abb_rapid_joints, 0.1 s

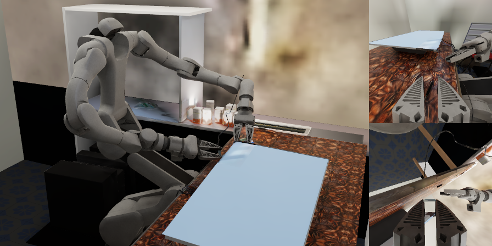R joints -56 -63 -87 -118 -102 -31 20, 525 -28 46, 81 52 -27, -33 78 53, 35. L joints 40 40 46 -57 -23 1 -72, 601 105 50, 14 -81 -57, -99 -17 0, 45. Camera 961 -1667 803, -32 88 -34, 94 34 0
T_ROB_R: MoveAbsJ [-56.2,-63.0,-86.6,-118.1,-101.9,-31.1,19.5], vmax, fine, tool0;
T_ROB_R: g_MoveTo 34.7;
T_ROB_L: MoveAbsJ [39.8,40.4,46.1,-56.6,-23.4,0.7,-71.8], vmax, fine, tool0;
T_ROB_L: g_MoveTo 44.6;

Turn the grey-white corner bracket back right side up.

T_ROB_R: MoveAbsJ [-59.5,-63.2,-83.1,-122.1,-79.0,-36.0,9.6], vmax, fine, tool0;
T_ROB_R: g_MoveTo 32.3;
T_ROB_L: g_MoveTo 44.7;
